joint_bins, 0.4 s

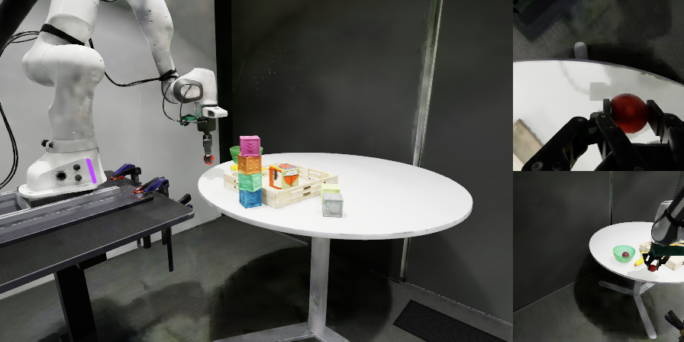R joints 19 21 -17 -141 19 161 24, 476 -8 73, 1 0 -100, 61 79 0, 43. Camera -281 -1018 355, 69 67 -26, 70 -72 0

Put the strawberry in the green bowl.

121 141 127 185 133 77 155 9
